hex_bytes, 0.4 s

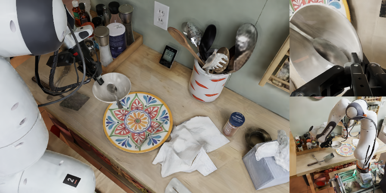R -168 721 571, 46 83 -31, -72 56 42, 6. Camera 821, 1 82 57, 100 -1 0

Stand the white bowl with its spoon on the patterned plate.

8865C59827F87FE801FFF
